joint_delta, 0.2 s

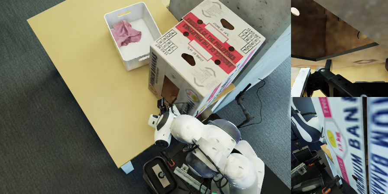R joints 30 30 -22 -133 -109 143 37, 557 -47 69, 56 -60 -57, -74 -6 -67, 89. Camera 241 366 1509, 28 -22 -93, -61 -79 1

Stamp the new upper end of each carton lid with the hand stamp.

R516484505495531490475499
